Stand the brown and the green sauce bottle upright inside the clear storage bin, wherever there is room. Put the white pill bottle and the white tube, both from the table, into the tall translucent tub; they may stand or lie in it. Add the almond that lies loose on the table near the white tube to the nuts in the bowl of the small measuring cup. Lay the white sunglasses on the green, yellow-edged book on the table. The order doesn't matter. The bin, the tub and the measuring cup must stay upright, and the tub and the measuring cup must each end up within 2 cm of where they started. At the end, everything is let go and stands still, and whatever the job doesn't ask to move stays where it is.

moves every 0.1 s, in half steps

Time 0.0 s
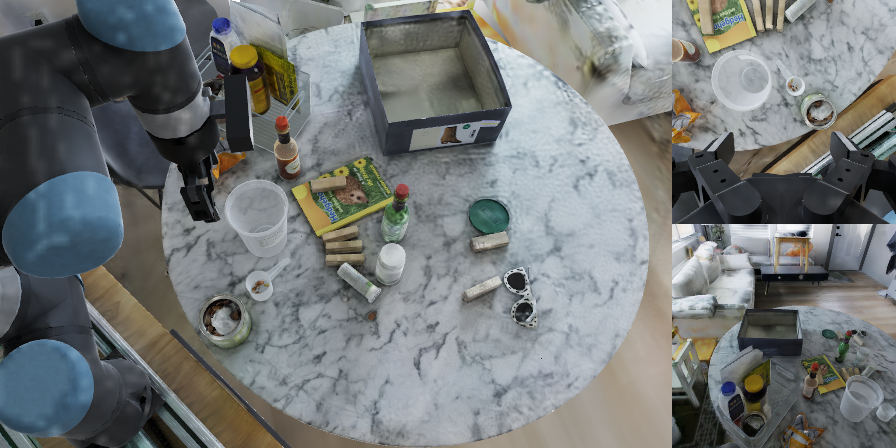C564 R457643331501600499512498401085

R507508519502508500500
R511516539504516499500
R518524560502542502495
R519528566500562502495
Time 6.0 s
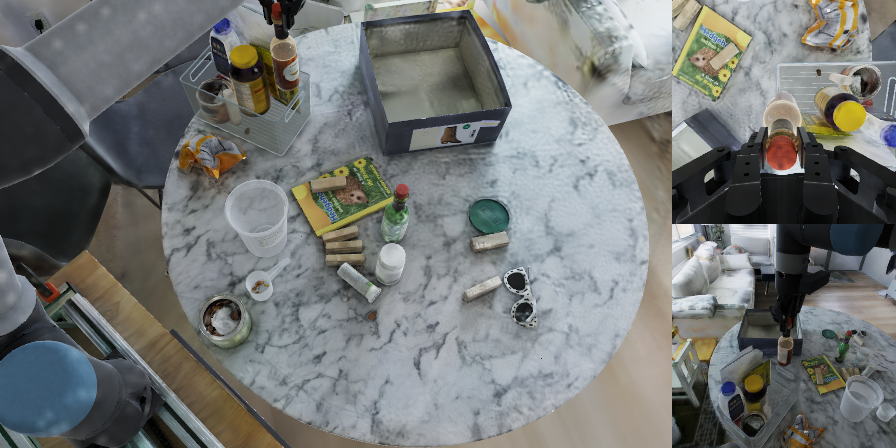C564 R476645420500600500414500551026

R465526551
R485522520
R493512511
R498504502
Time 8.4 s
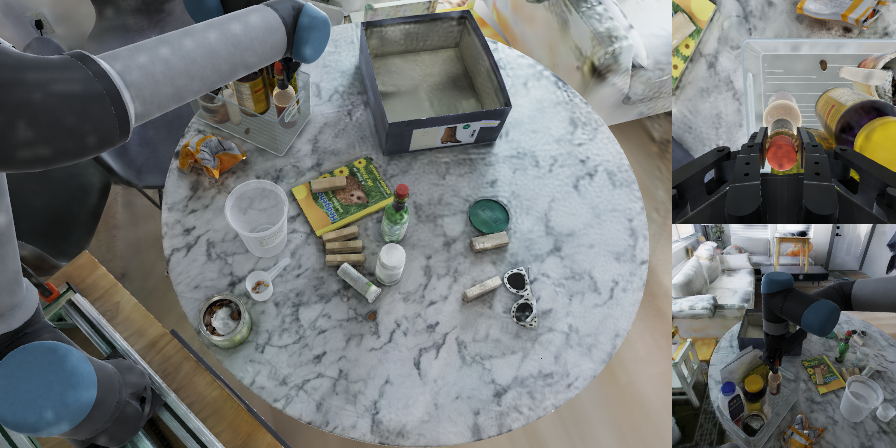C564 R473685425500600500413500549026

R500504498500500500522
R500504498500500500522
R500504498500500500522
R502502498500500500514
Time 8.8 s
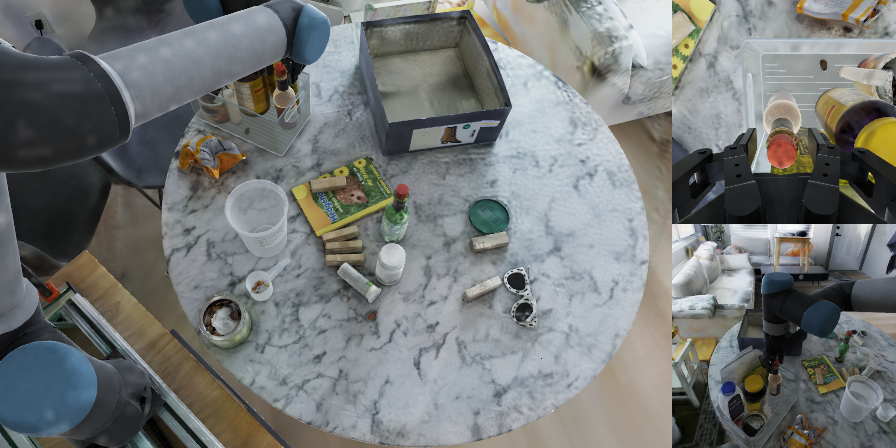C564 R473685425500600500413500549047

hold
hold
hold
R500476500
R500454500
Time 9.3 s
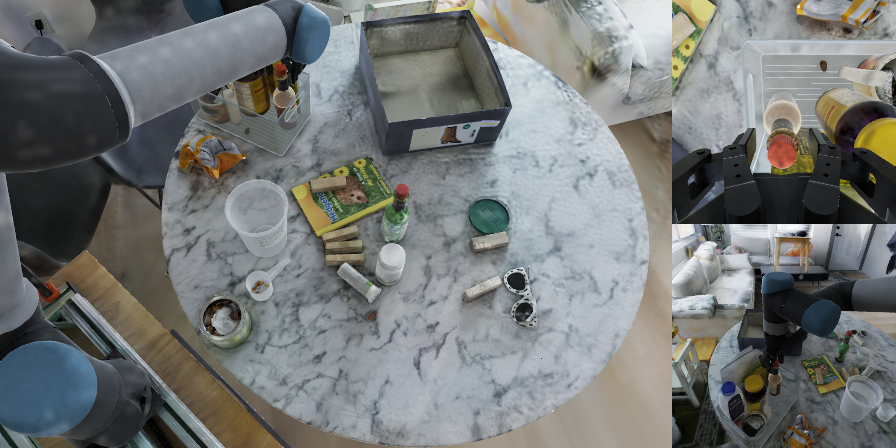C564 R473683425500600500413500549048

R503432495
R507426493
R528432466
R548444441
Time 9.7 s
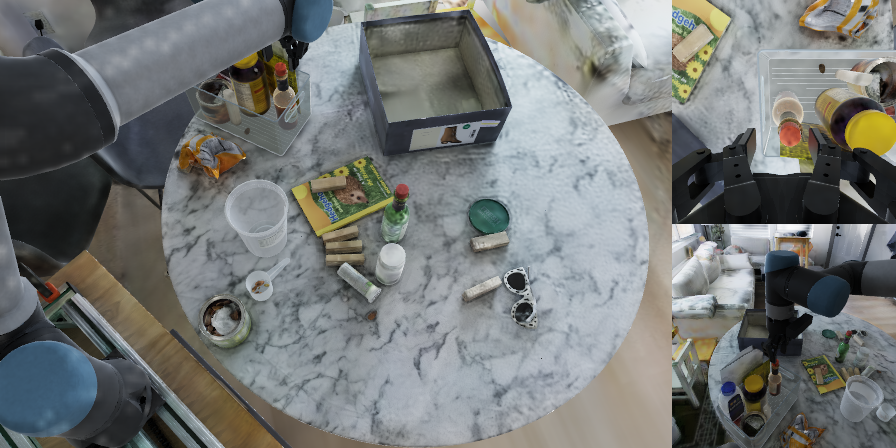C564 R476672422500600500413500549048

R572462407
R582472394
R589484385
R589486385
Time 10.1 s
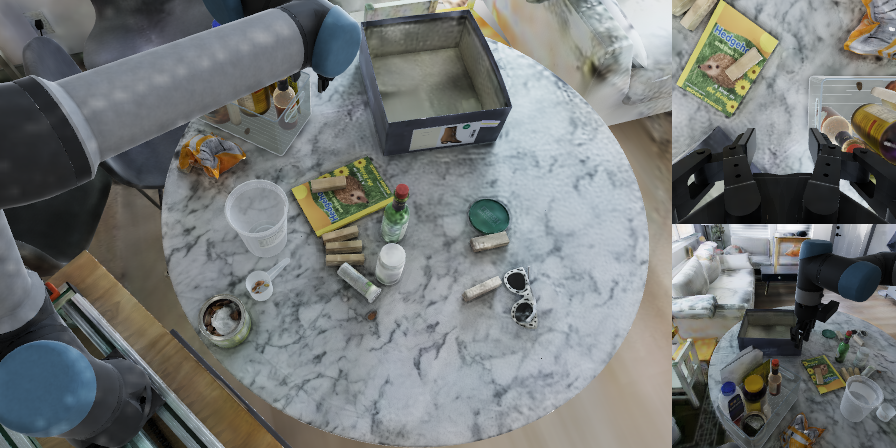C564 R491668402500600500413500549048

R587490385
R587490385
R587494385
R589494385
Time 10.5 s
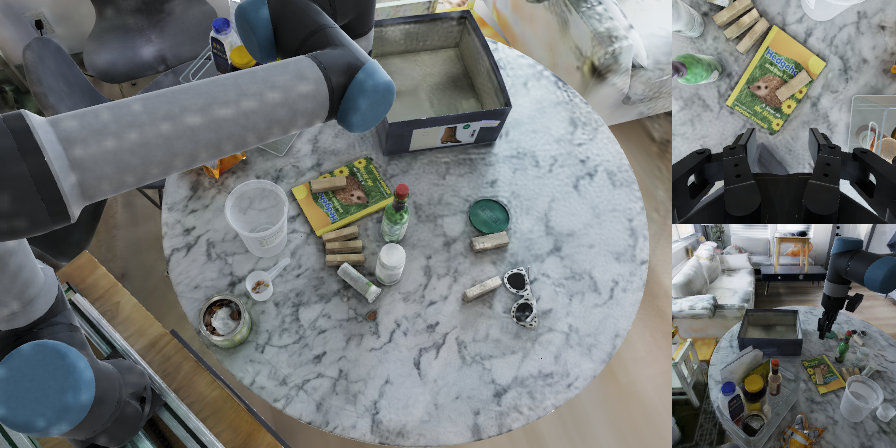C564 R507668381500600500413500549048

R587494385
R587494385
R582498392
R579500398
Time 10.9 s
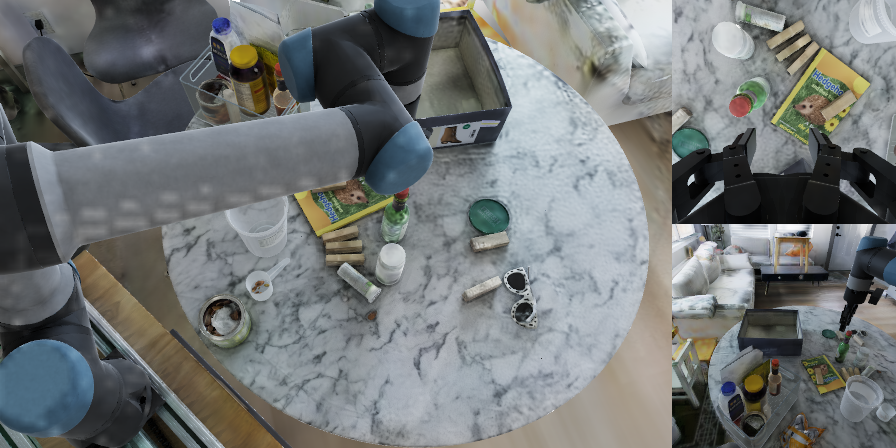C564 R523668360500600500413500549048

R556508426
R539516448
R517512479
R509506491
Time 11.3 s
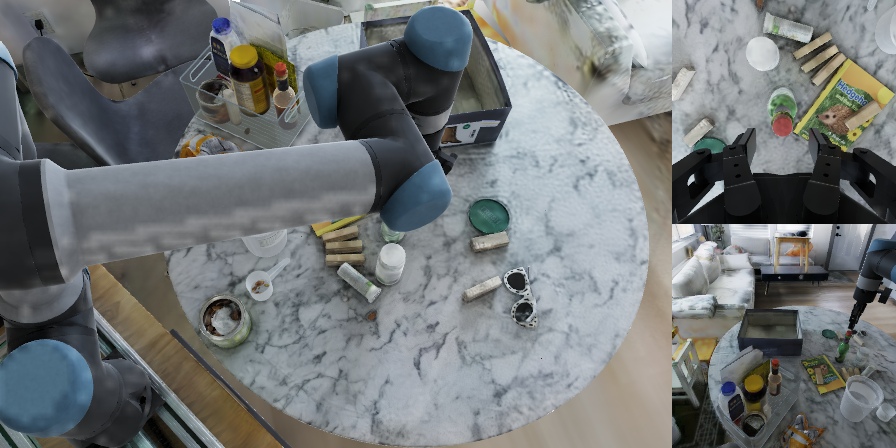C564 R529670352500600500413500549048

hold
hold
R500520502
R501542504
R501564504
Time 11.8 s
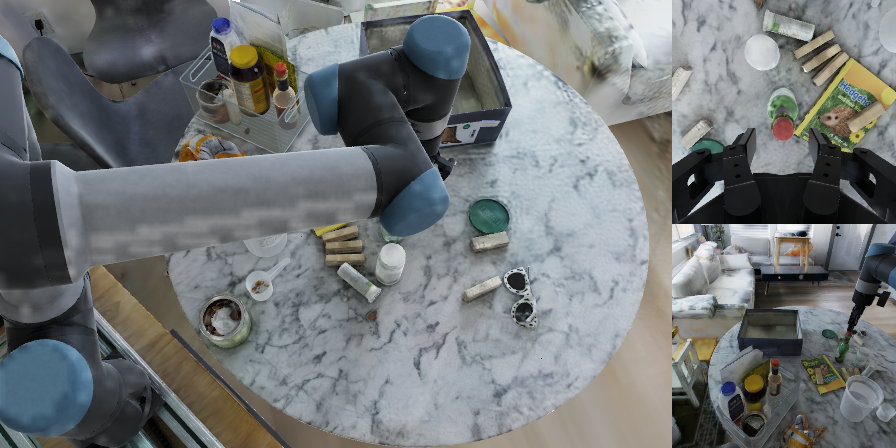C564 R530674352500600500413500549048

R500570502
R498560502
R498544502
R498530502
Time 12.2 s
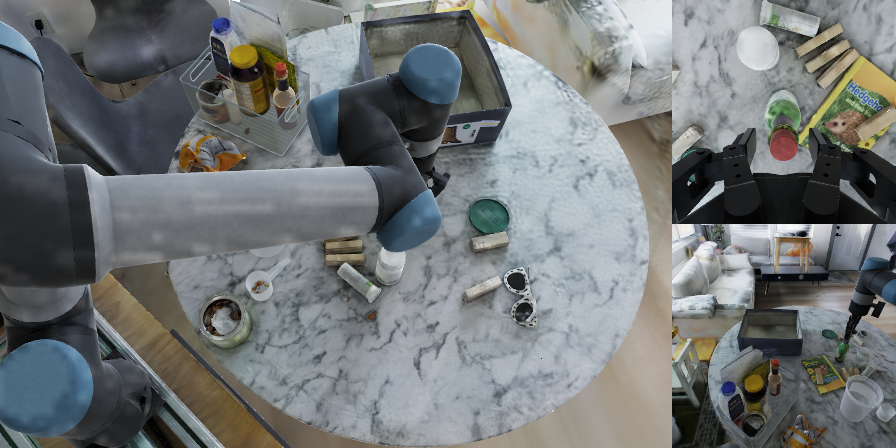C564 R530684352500600500413500549048

R498528502
R498516502500500500486
R498508502500500500486
R498500502500500500480
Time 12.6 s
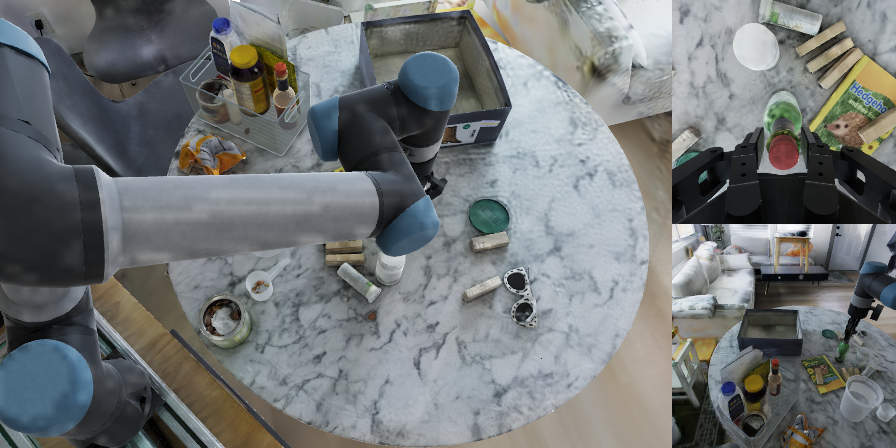C564 R530686352500600500413500549033

R498500502500500500493
R498500502500500500467
R498498500500500500473
R498498500500500500474
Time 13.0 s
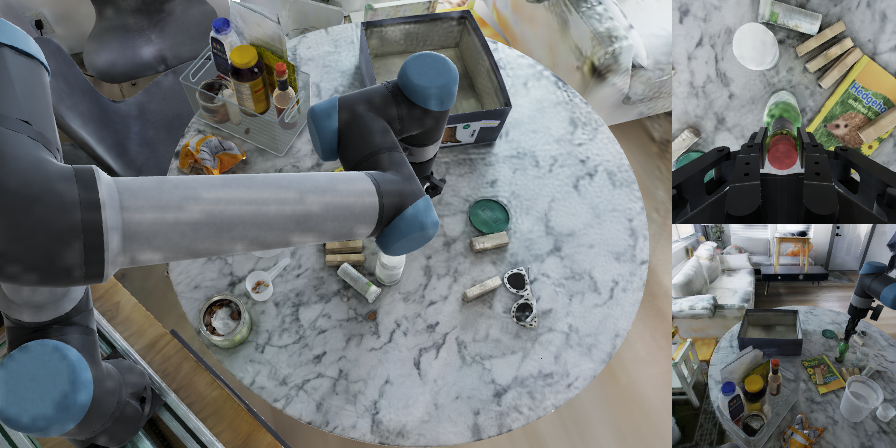C564 R530686352500600500413500549026

R498500500500500502474
hold
hold
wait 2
R500476500
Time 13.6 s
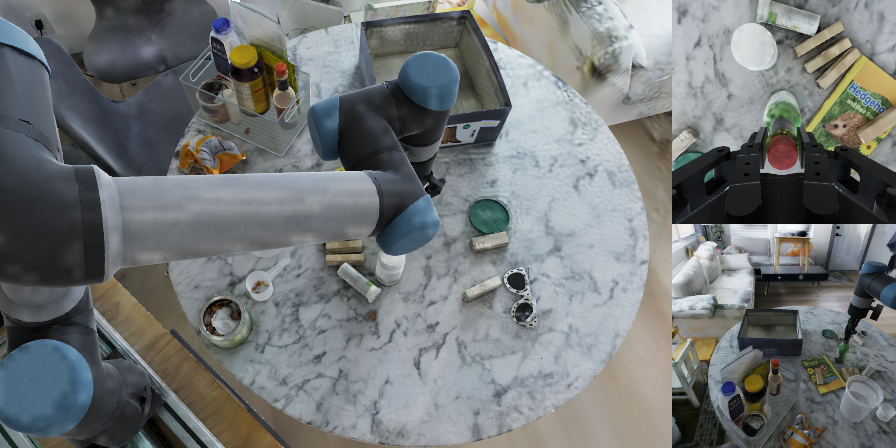C564 R529686352500600500413500549026

R500454500
R484426514
R468412529
R439408555
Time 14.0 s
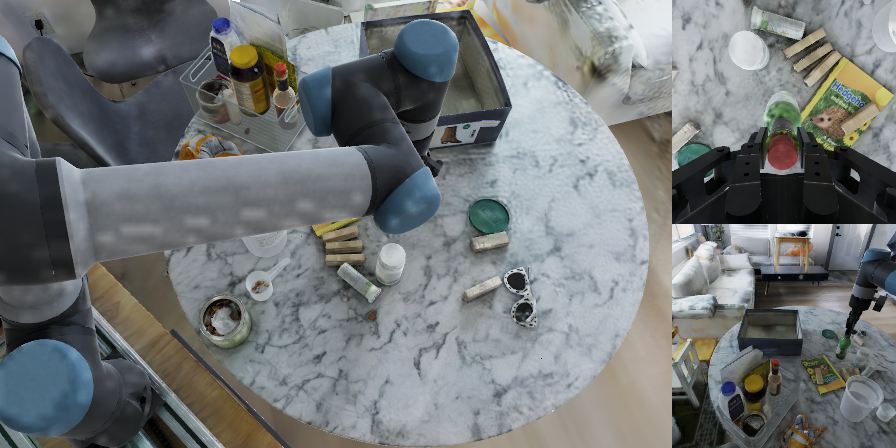C564 R525674355499600500413499549026

R421414570
R405426584
R401432586
R399438589
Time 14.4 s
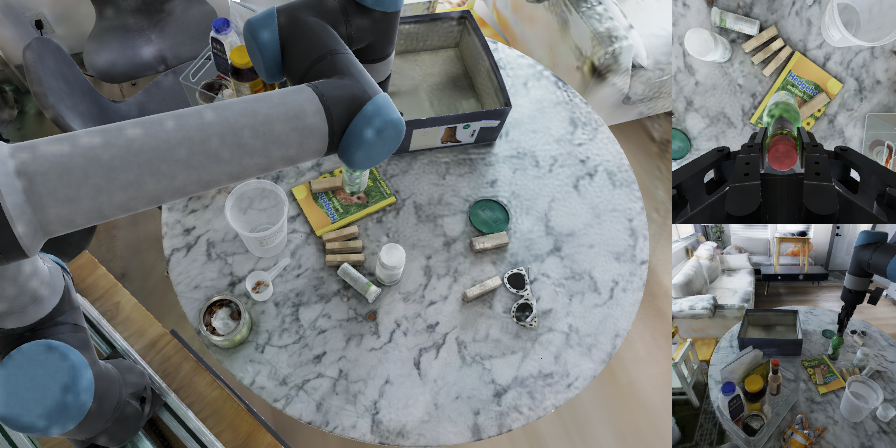C564 R508662370499600500413499549026

R399440589
R400446593
R400448595
R401454599
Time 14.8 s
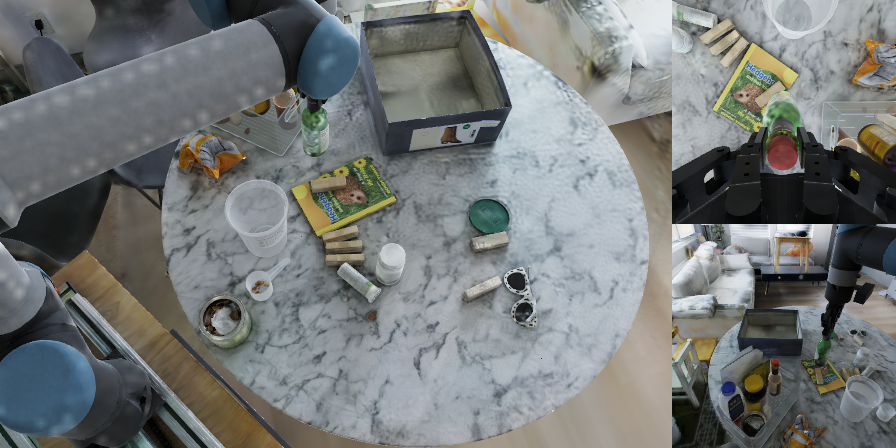C564 R489654387499600500413499549026

R401456599
R403466602
R403470604
R411480603
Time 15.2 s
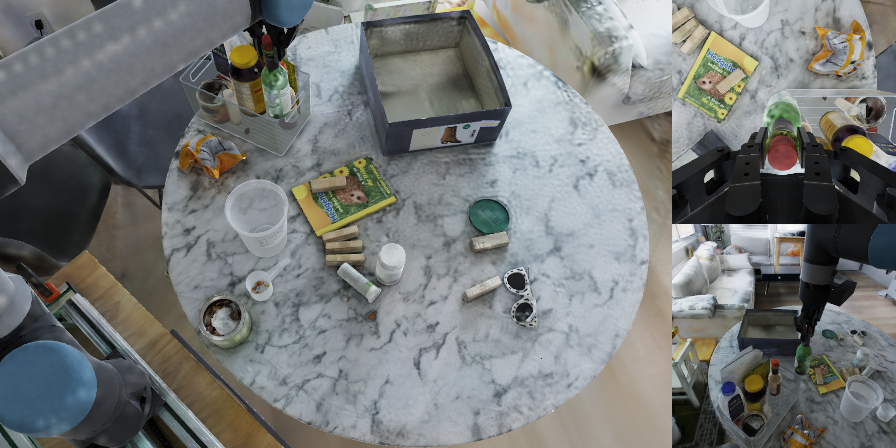C564 R471648405499600500413499549026

R417486598
R439500573
R458510550
R483510523
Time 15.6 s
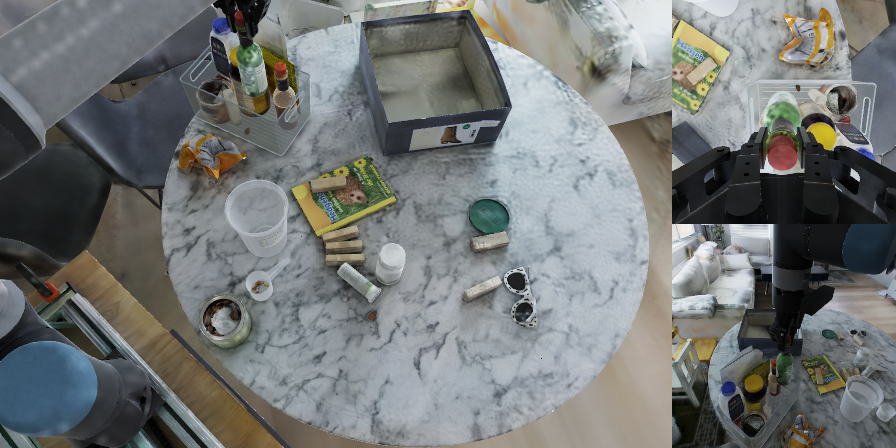C564 R461648417499600500413499549026

R493502511
R501496504
R501496504
hold
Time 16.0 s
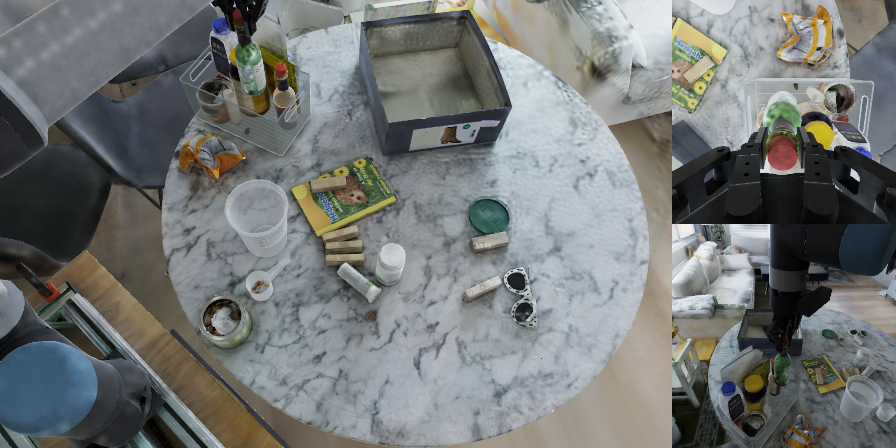C564 R460648418500600500413500549026

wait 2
R500522500
R500544500
R500574498
R500586498
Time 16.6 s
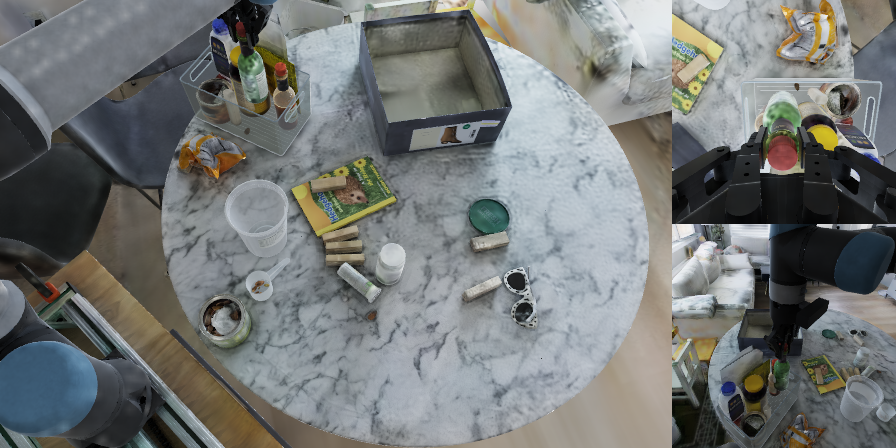C564 R460657418500600501413500549026

R498596498
R500596498
R500596498
R500594498
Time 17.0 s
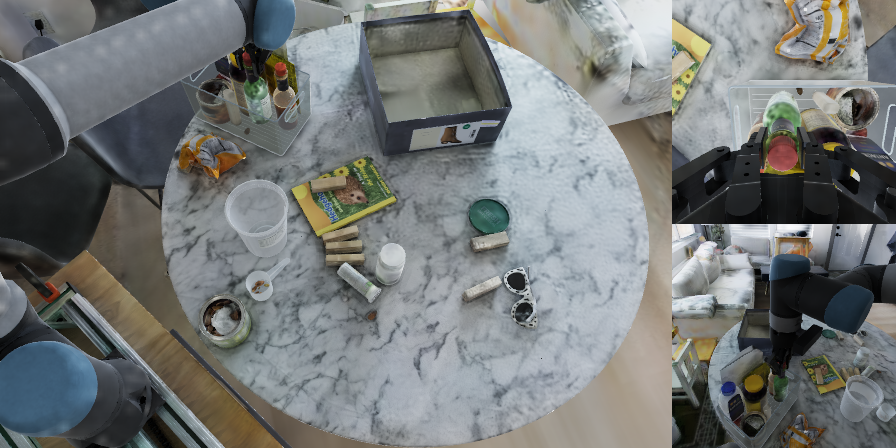C564 R460674419500600501413500549026

R500572498
R500554498
R500534498
R500530498
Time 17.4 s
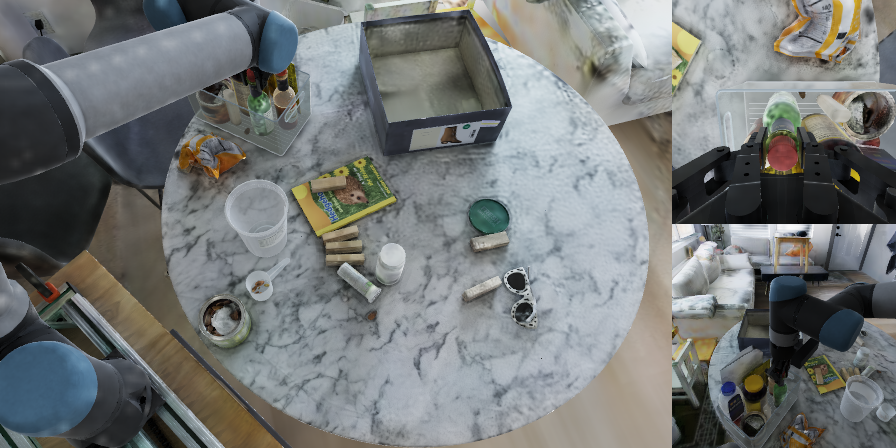C564 R460683419500600501413500549026

R499518496
R499512496
R499506496498500500522
R500504498498500500522
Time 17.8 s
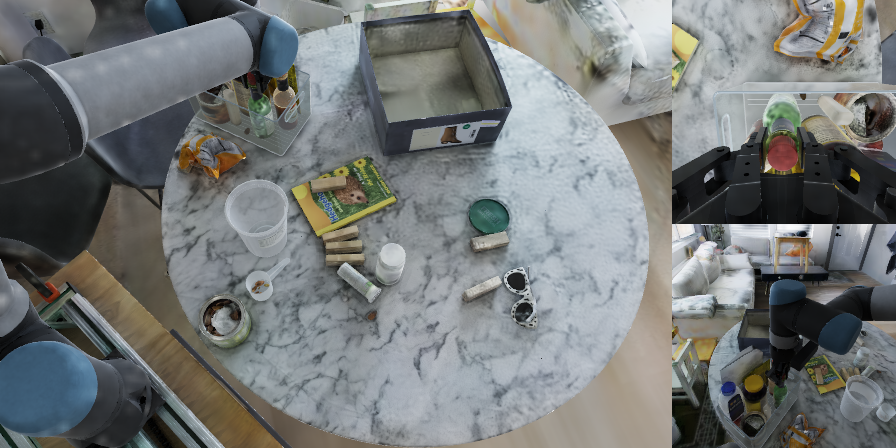C564 R460684418500600500413500549030

R500504498498500500522
R500502500500500500514
hold
hold
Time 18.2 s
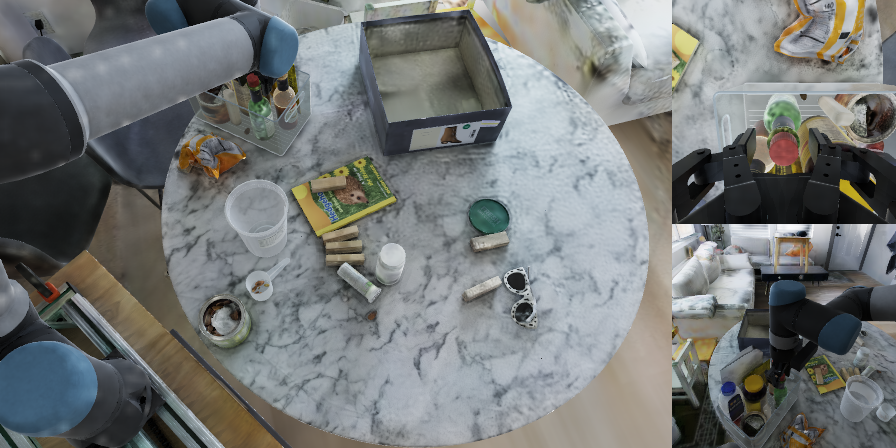C564 R460685418500600500413500549048

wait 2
R500476498
R500452498
R503434495
R511432492
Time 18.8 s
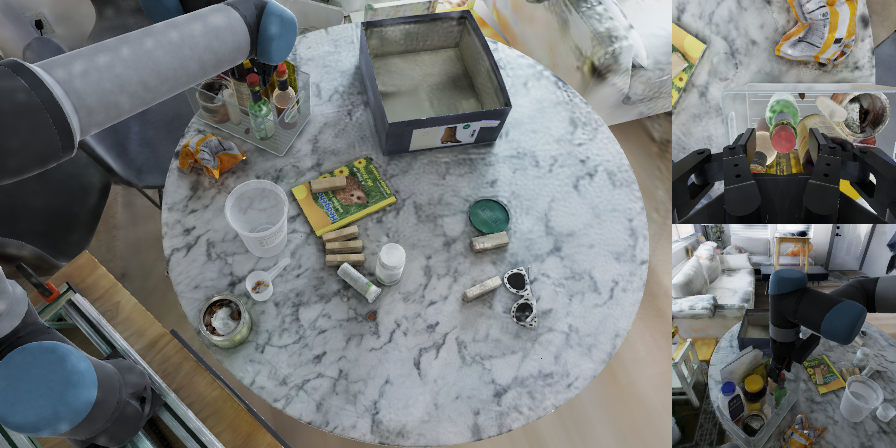C564 R460677418499600499413500549048

R542450470
R570468448502498498500
R600490422502494498500
R613498412502492500500
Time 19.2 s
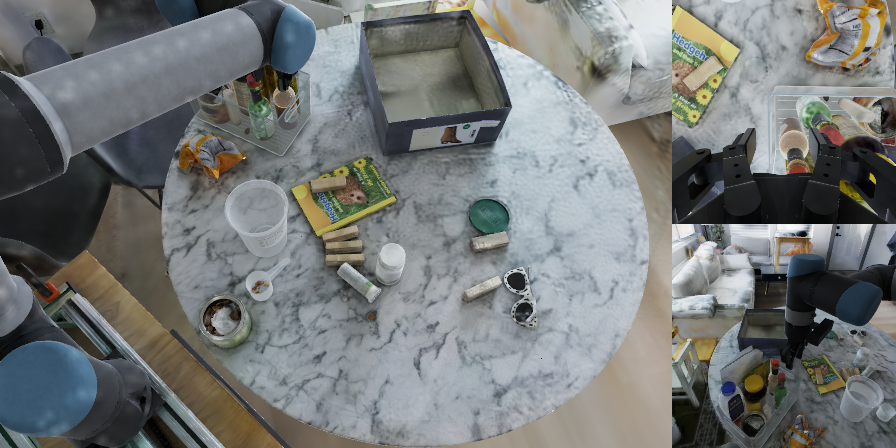C564 R473673408500600500412500547048

R622506404500490500500
R620510405500490500500
R618514405500488498500
R620516405502488500500
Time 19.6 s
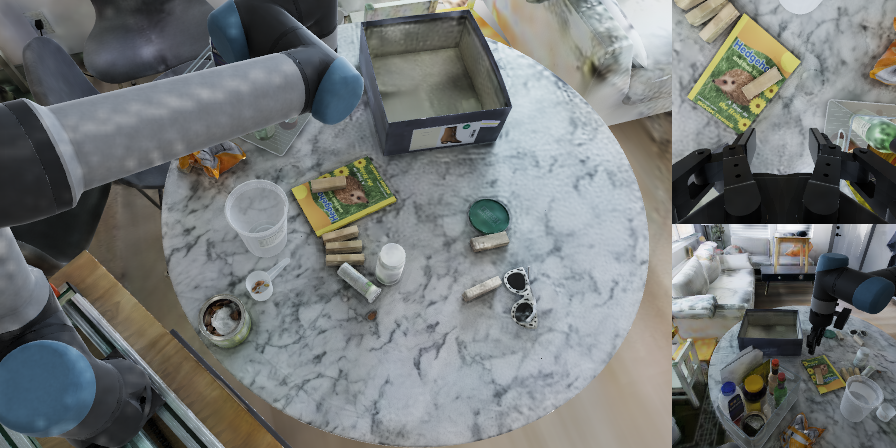C564 R495676391500600499409500541048

R620518405502488500500
R620522403500488500500
R618524405500488498500
R618526405500488500500
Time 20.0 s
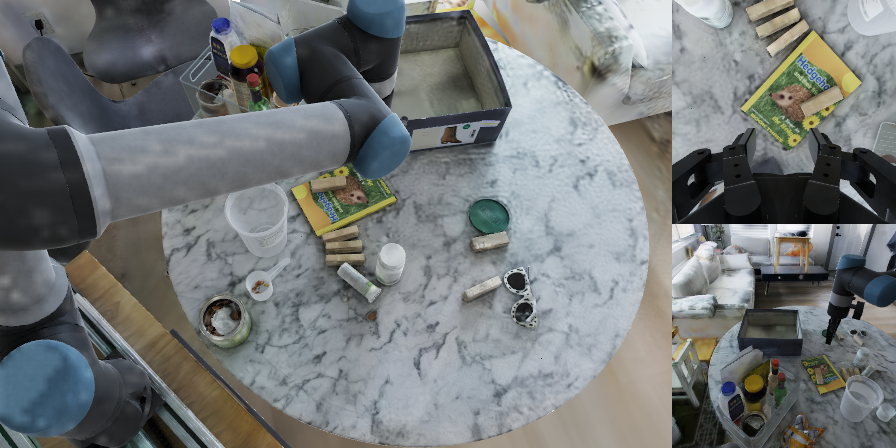C564 R517680373500600500406500533048

R618526405500488500500
R618526405500488500500
R618528405500488500505
R620528407502488500505
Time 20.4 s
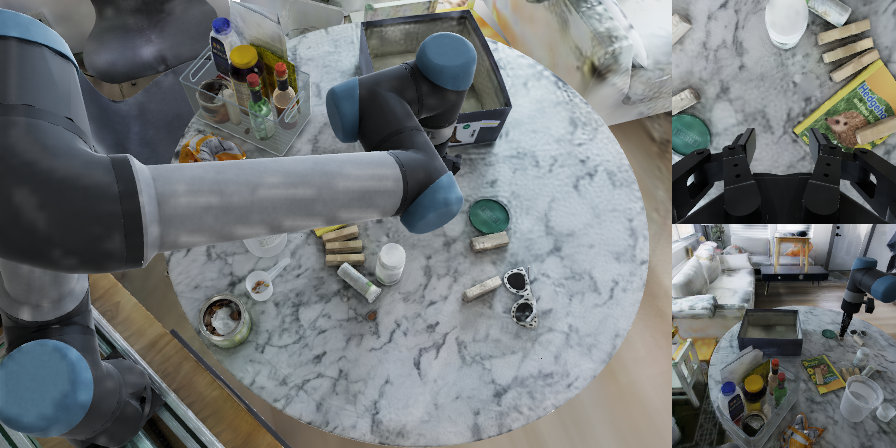C564 R538685356500600500403500526051

R620528407500488500505
R620528407500488498500
R620530405500488500500
R618532405500488500500
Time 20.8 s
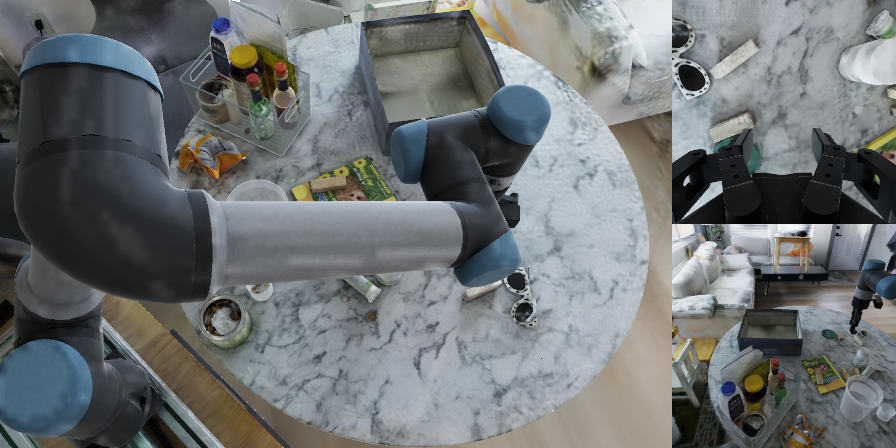C564 R560691339500600500402500518053

R618532405500488500500
R618532405500488500500
R612534408500492500500
R605536413
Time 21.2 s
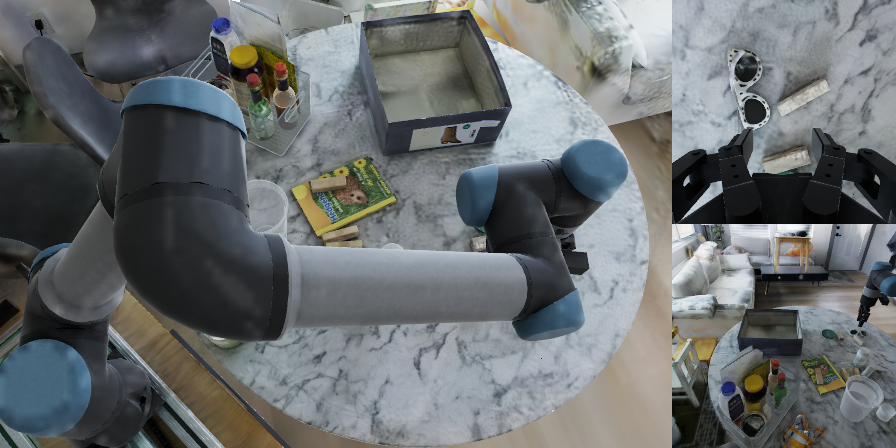C564 R581697322500600500401500512053

R576536435
R554532454
R523518479
R512506488
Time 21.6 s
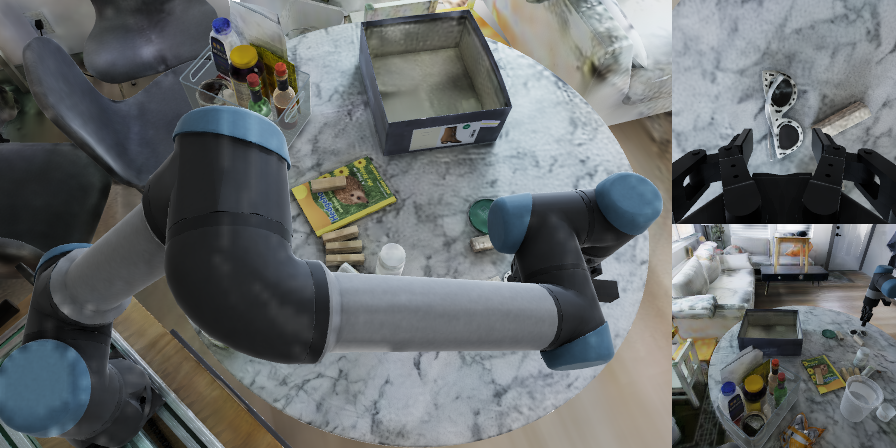C564 R590702315500600500401500512053

R501500496
R501500496
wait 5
R502522500500494500500
R502542502500488500500
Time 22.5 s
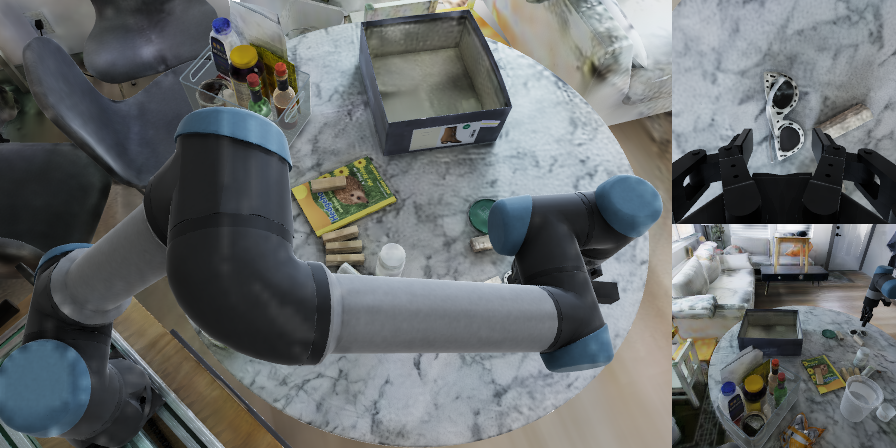C564 R590704315500600500400500510053

R502566502500488500500
R500576502500494500500
R498568502
R498554502
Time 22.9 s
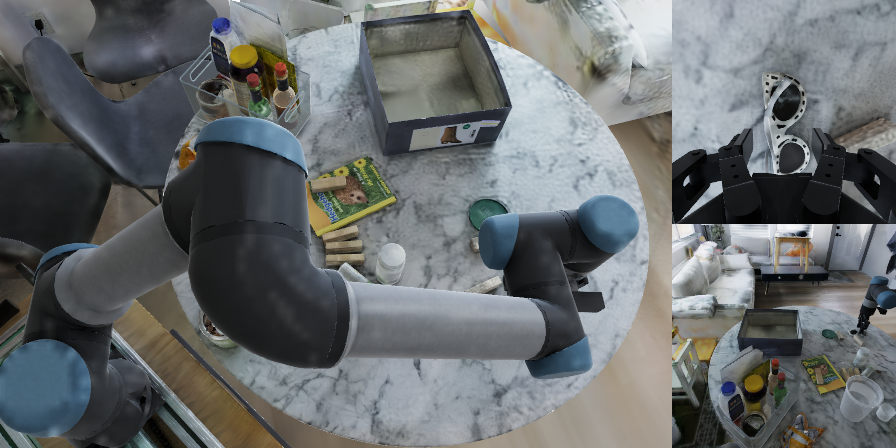C564 R590716315500600500400500506053

R498536502
R498532502
R498518502500500500481
R498508502500500500481
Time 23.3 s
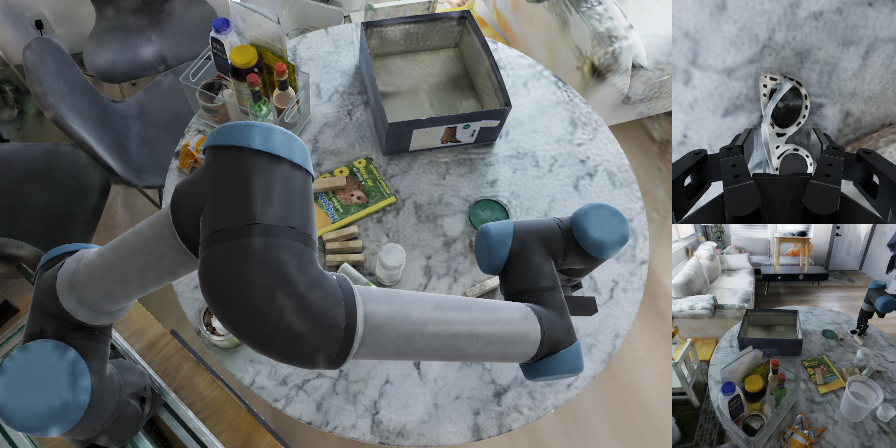C564 R590720315500600500400500506044

R498502502500500500475
R498500502500500502491
R498500502500500500467
R498500502500500500472
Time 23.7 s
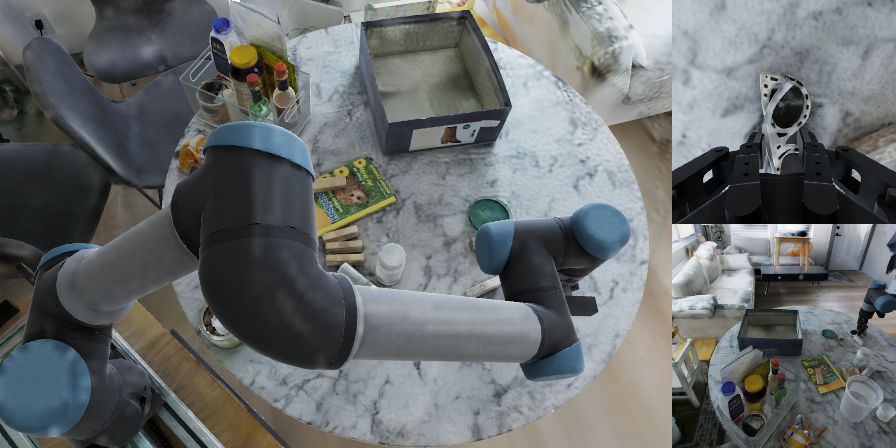C564 R590720315500600500400500506027

R498500502500500500473
R498500502500500502473
hold
hold
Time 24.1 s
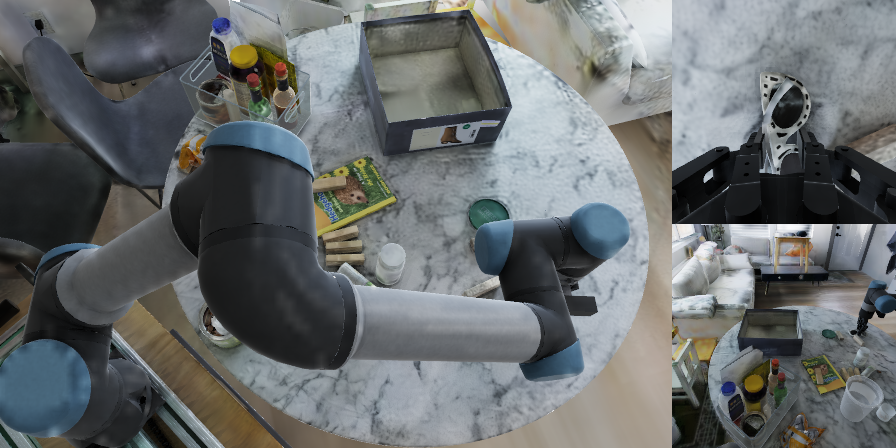C564 R590720315500600500400500506027

hold
R500476502
R500452502
R489430512
R481424521
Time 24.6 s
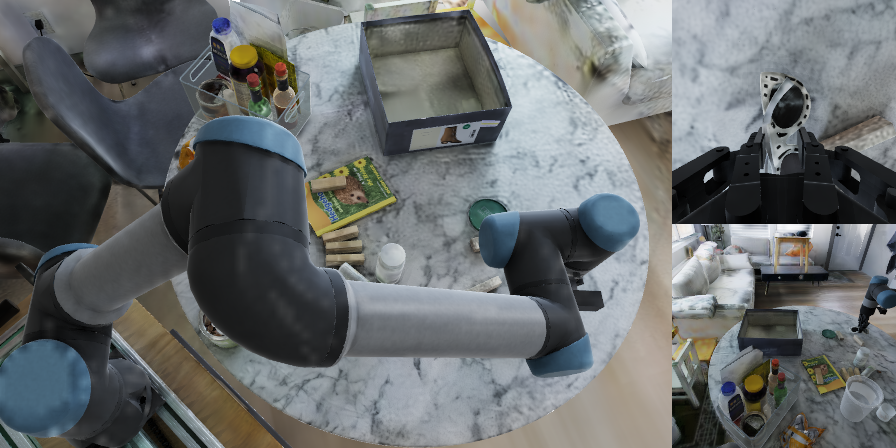C564 R589713316499600500400499506027

R449432552500514498490
R424444575500528498490
R398462595500542498490
R392468598502546498490
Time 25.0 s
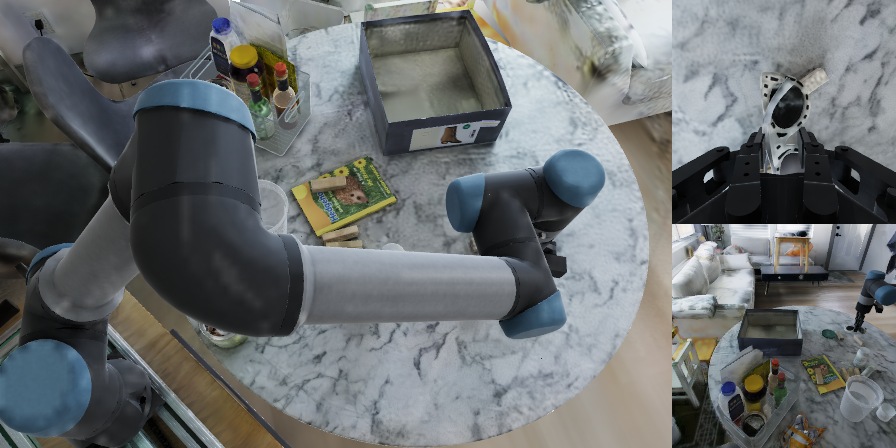C564 R574705329499600500403499524027

R384478597502550498490
R384478595500550498490
R379484589500550498490
R376484584500550498490
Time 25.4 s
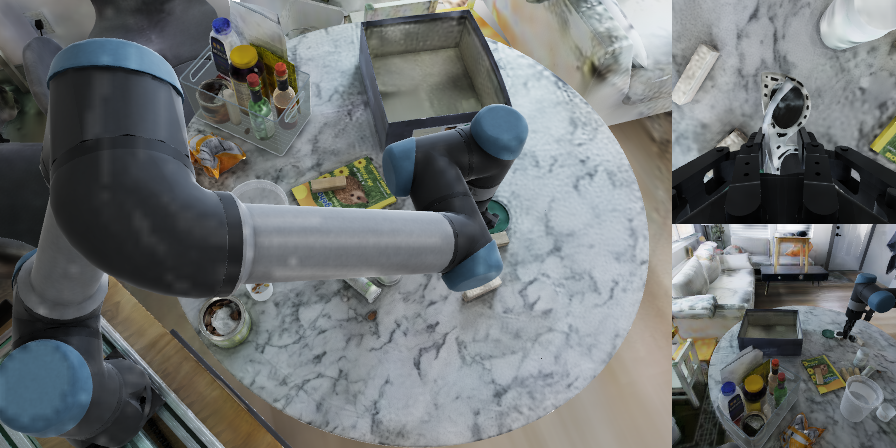C564 R552703346499600500416499554027

R371488574500550498490
R368488569500550498490
R365490559500550498490
R362490553502550498490
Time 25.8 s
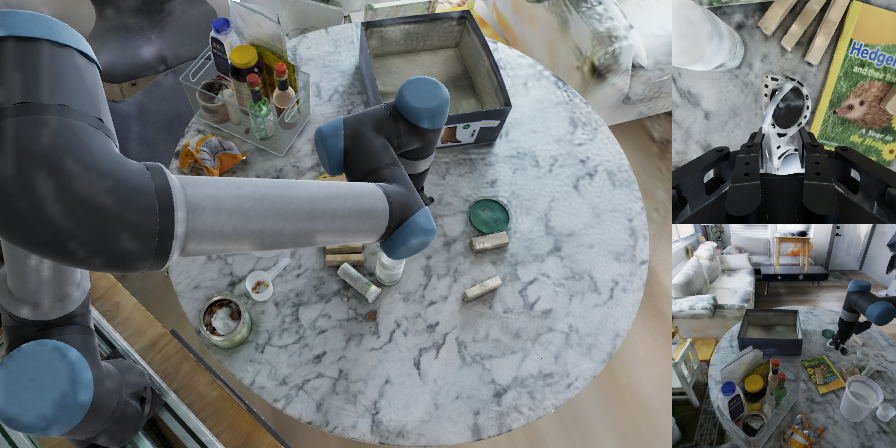C564 R527703358499600499438500578027

R367496545502538498490
R370500538502528498490
R405506525500512498490
R434512517
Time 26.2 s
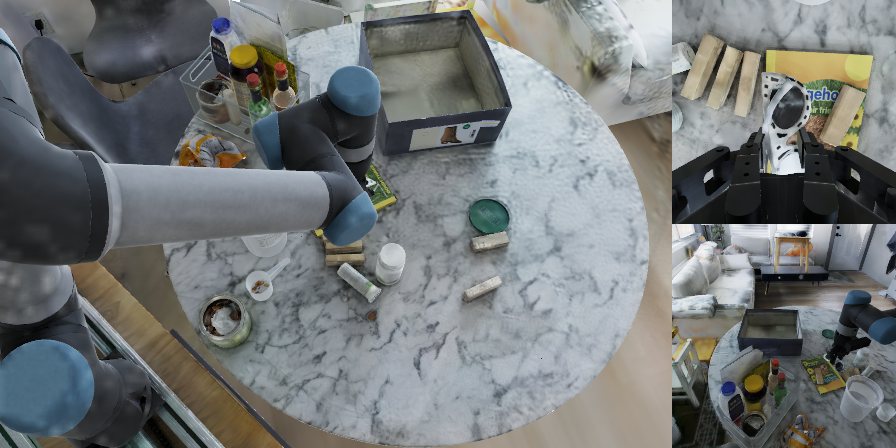C564 R506705365499600500451500587027

R473508508
R488500504
R500492500
R502492500
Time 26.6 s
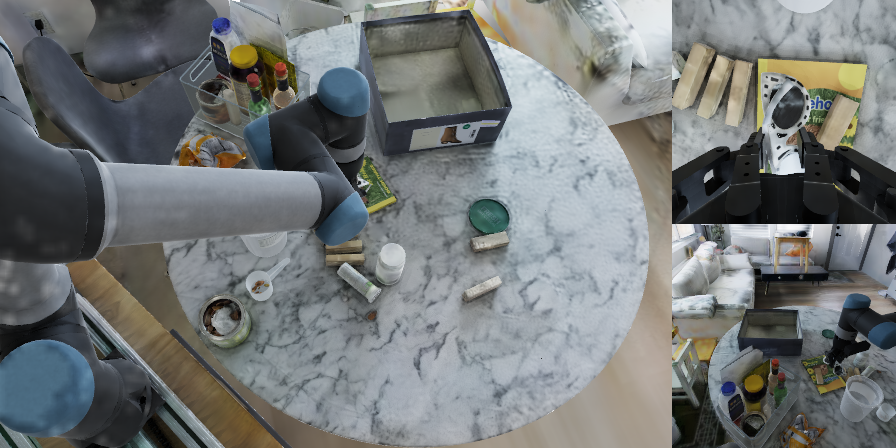C564 R504705365500600500451500587027

R500494500
hold
hold
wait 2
R502522500
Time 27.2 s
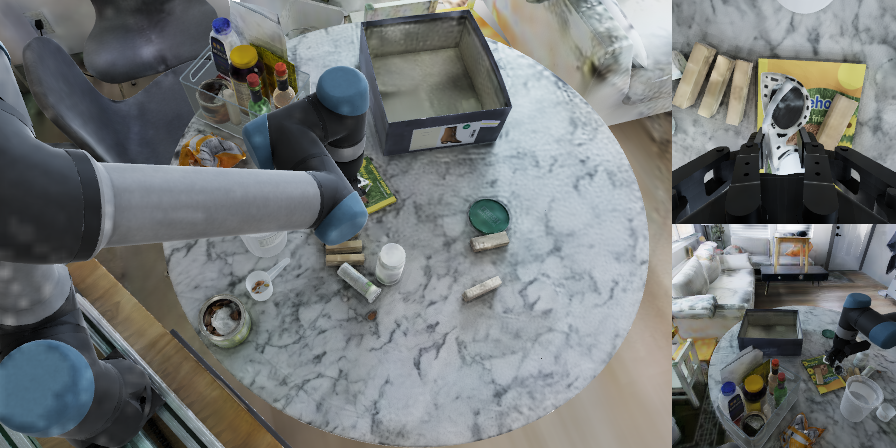C564 R504705365500600500451500587027

R502544500
R500558500
R500554500
R500544498
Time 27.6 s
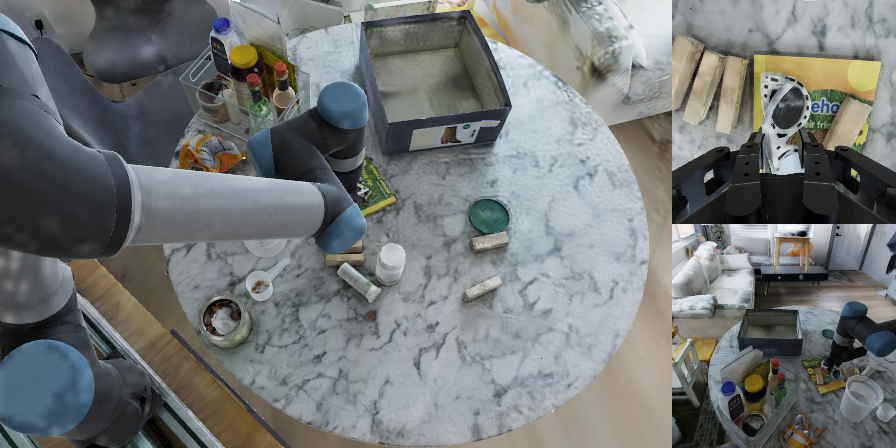C564 R504713366501600500451500587027

R498536498
R498522498
R498514498
R498508498500500502516
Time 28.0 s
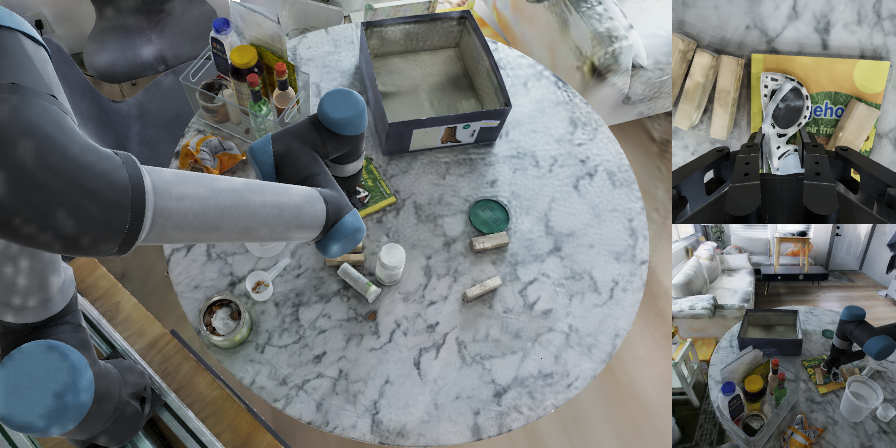C564 R504716365501600500451500587027

R500508498500500502516
R500508500500500502516
R500506498498500500510
hold
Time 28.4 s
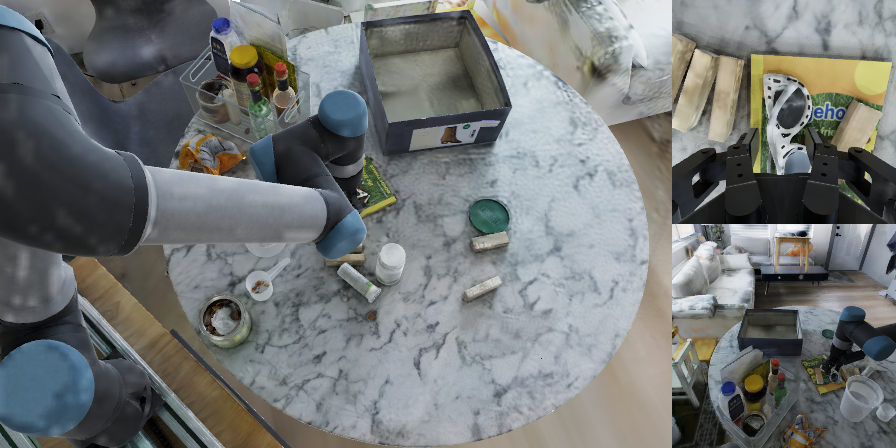C564 R504717365500600500451500587043

hold
hold
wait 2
R500476500
R500452500
